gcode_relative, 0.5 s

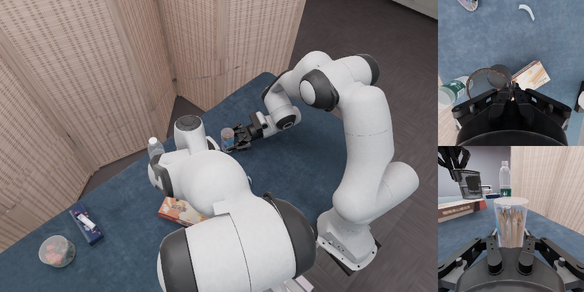R 538 -139 46, 31 92 -26, 95 -32 0, 51. L 402 107 166, -2 3 -100, -100 1 2, 5. Camera -26 308 1091, 45 -32 -83, -58 -81 0

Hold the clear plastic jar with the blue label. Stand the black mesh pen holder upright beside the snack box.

T1 G91 G1 X0.0 Y0.0 Z0.0 A0.0 B0.0 C0.0 S11.3
T2 G91 G1 X-24.2 Y-46.0 Z-21.9 A-0.1 B-0.2 C-0.2 S0.1
